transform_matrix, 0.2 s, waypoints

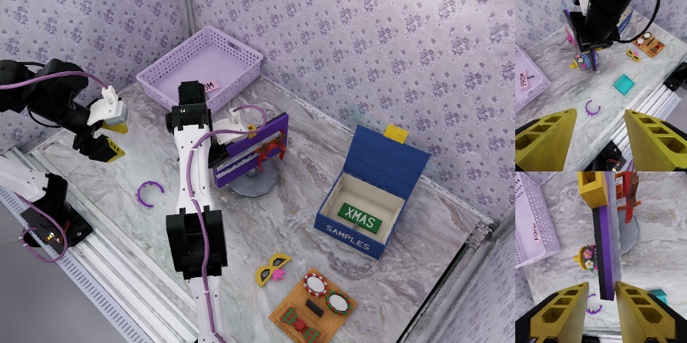R 341 37 194, 38 14 -91, -28 -92 -26, 32. L 171 143 303, 46 -46 -76, -69 -73 2, 59. Camera -68 -481 1057, 42 38 -82, 67 -74 -1
right matrix: 0.881 -0.283 0.380 0.341 -0.358 -0.923 0.143 0.037 0.310 -0.262 -0.914 0.194; gripper: 0.032
left matrix: 0.564 -0.687 0.459 0.171 -0.514 -0.727 -0.456 0.143 0.647 0.021 -0.762 0.303; gripper: 0.059

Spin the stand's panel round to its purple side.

right matrix: 0.750 -0.585 0.308 0.361 -0.656 -0.716 0.238 0.068 0.081 -0.381 -0.921 0.178; gripper: 0.033
left matrix: 0.562 -0.684 0.465 0.171 -0.514 -0.730 -0.451 0.142 0.648 0.014 -0.762 0.303; gripper: 0.060
